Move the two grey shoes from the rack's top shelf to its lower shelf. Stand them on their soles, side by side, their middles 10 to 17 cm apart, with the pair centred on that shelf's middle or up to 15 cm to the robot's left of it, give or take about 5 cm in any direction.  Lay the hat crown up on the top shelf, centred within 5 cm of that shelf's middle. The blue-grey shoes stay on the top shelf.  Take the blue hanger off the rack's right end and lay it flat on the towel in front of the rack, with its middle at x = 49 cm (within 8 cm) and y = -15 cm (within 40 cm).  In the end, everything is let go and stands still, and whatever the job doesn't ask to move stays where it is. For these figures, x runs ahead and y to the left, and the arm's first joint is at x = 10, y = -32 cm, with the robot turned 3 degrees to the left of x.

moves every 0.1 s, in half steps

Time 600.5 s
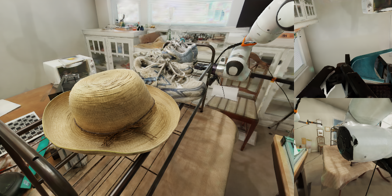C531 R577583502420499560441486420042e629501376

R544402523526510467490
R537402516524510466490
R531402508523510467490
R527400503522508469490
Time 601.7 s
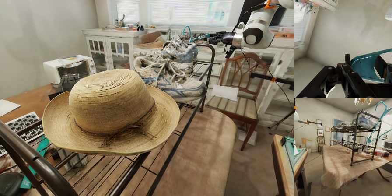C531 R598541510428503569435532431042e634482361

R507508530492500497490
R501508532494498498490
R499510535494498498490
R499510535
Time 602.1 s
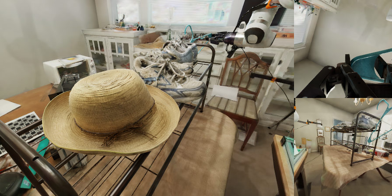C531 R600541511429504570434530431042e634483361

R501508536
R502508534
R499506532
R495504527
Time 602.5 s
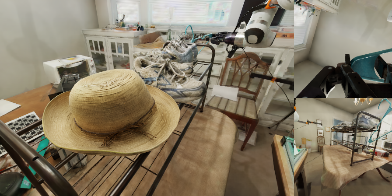C531 R602542513429505570434530431042e634484363

R492504524
R489504521
R489504521
R489504521
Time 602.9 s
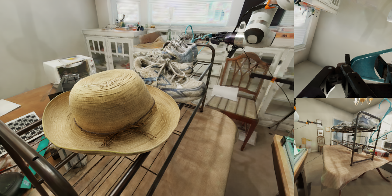C531 R602542514429505570434530431042e634484363

R490504520
R493502515
R496502510
R501498503
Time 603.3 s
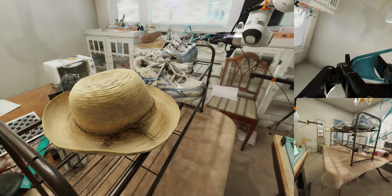C531 R600543516428506569435529430042e633486365

R503498499
R504496498
R502496497
R500498496
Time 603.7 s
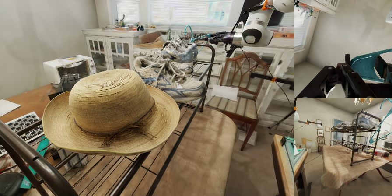C531 R601542517428506569435530430042e633487365

R499498494
R499498494
R500498496
R500498496
R500498496
R500498496
R500498496
R500498496
R500498496
R500498496
R500498496
R500500496
R500500496
hold
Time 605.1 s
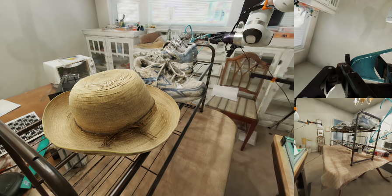C531 R601542516428506569435529430042e633486365

hold
hold
hold
hold
R527500495498504496490
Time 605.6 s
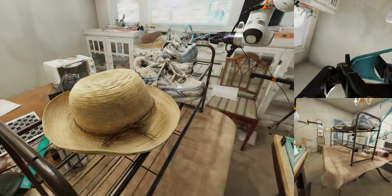C531 R601542516428506569435529430042e634486365

R557500491496508488490
R586498488493510484490
R581496492495512485490
R584496487493512484490
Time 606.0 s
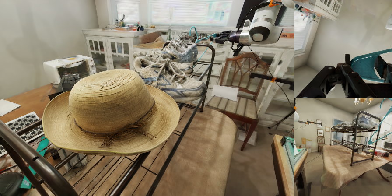C531 R611542514430512571436533431042e636483363

R586502483493514481490
R593508480489514479490
R576504484492514483490
R576506477492512483490
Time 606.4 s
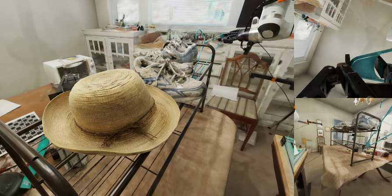C531 R623543511435520573436537433042e639480359

R577510471491514480490
R587516467489514476490
R572510472490512482490
R568512467490512482490
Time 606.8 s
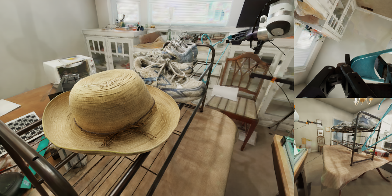C531 R634545507441530575437540434042e641477355

R568518460489512479490
R572524453487512475490
R560516462488510481490
R557518455488510481490
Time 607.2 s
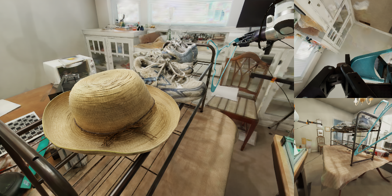C531 R644549500447540575439543433042e644474351

R558522449488510478490
R561530441487512475490
R549520453488510481490
R543524447488510481490
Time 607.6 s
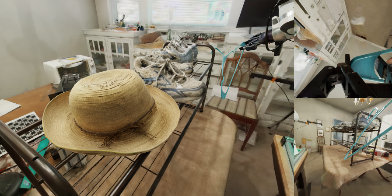C531 R651555492454550573442545432042e646471346

R541528443487508480490
R543536435483508478490
R536526447487508483490
R531526444487508483490
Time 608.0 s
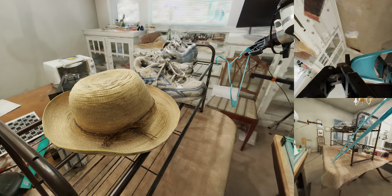C531 R656562483460561569446545429042e648469341

R527530439487508480490
R525538431483508478490
R520526446487508483490
R514528445486506484490
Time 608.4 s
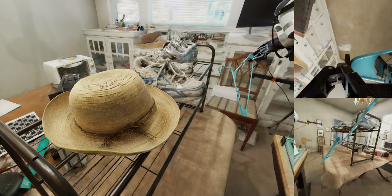C531 R658569472467571563450543425042e650467336

R512530444485506483490
R510538435483508482490
R508526450488508485490
R500528451488508485490
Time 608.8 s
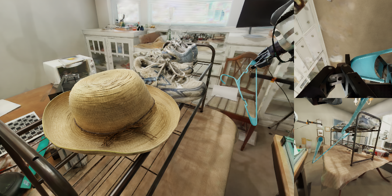C531 R658577462473579555453539420042e652466333

R497530448488508485490
R493536444486508484490
R494526456490508486490
R489526458489508488490
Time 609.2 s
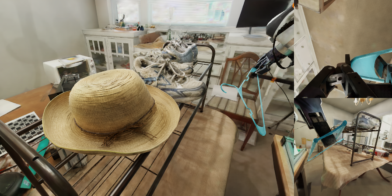C531 R656585452479586546456534417042e653465330

R487528456489508488490
R485536453487508487490
R492526464490508489490
R491528466490510489490
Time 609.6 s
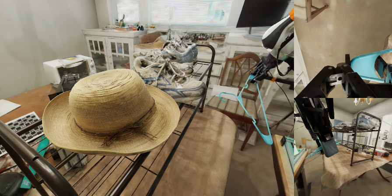C531 R651593443484592537459528413042e653465329

R486530465489510491490
R480536461488512490490
R484526473491510492490
R481530474491512492490
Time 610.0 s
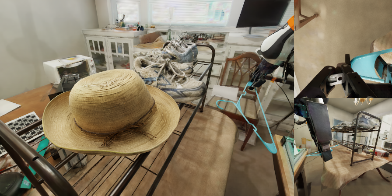C531 R646599435489595528459522412042e653465329

R477534473488512493490
R470542469484512492490
R478536479487512494490
R476540482485512493490
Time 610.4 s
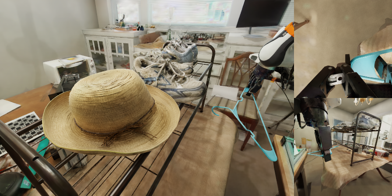C531 R639605427493598521457516411042e651465329

R471546482484514492490
R462554478482516491490
R468546487485514493490
R461548490485516493490
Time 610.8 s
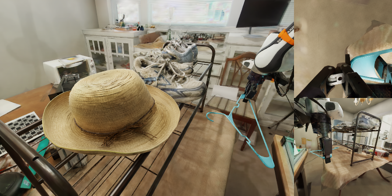C531 R633612420497599512454509412042e648466332

R454550490483518494490
R445556489481520493490
R452546501484518495490
R448550507486522496490
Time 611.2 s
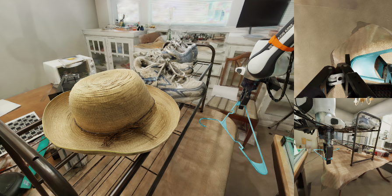C531 R626619413500600503449502414042e643468337

R441554510486528496490
R435558509483532497490
R445548515488528497490
R448550522490532496490
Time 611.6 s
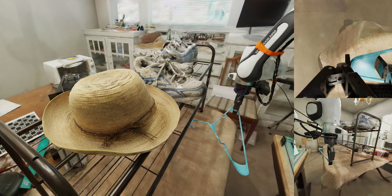C531 R619626409501600495440497420042e636471342

R455548526494536498490
R457546527494538498490
R465536530496530500490
R473536532498522499490
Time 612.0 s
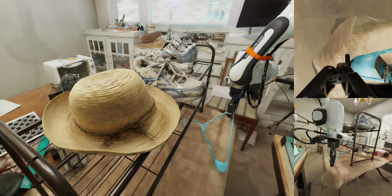C531 R614631409501600492430495429042e632474346

R479534534500514500490
R483534534500512500490
R485532535502510501490
R486532536503508499490
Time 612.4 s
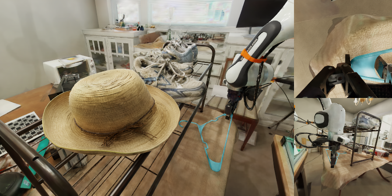C531 R613634408501599490428494431042e629476349

R488532537504506500490
R490528539504506500490
R490526539504506500490
R493524538506506502490
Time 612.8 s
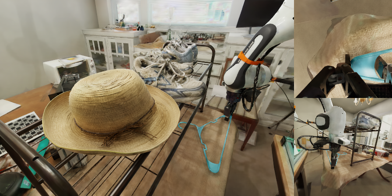C531 R612636408501599489428494431042e628477351

R493520538506506502519
R493516538506506502519
R493514538506504502519
R493512538506504502513
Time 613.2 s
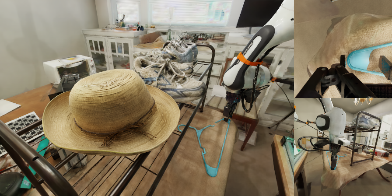C531 R612637409501599490427494431059e627478352

R494512536506504502500
R495512530
R499510521
R500508512
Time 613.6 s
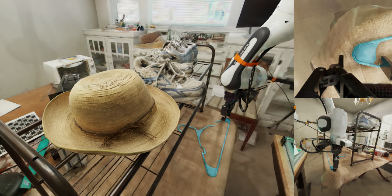C531 R611639413501600492426495432061e626479353

R500502504
hold
R501496498
R501494498
R502496497
R502496497
R502496497
R500496496
R499496497
R499496497
R499496497
R499496497
R500496496
R500496496
R500496496
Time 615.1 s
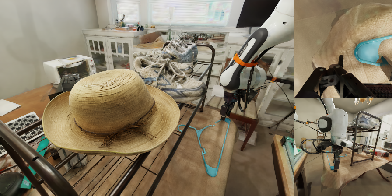C531 R611639414501600492427495432061e625480354

R500498496
R500498496
hold
hold
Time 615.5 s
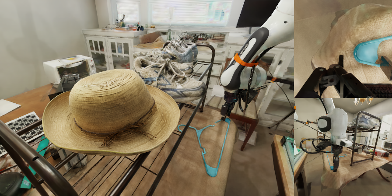C531 R611639413501600492426495432061e626479353

hold
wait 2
R500470500
R500440500
R500436493501492487500
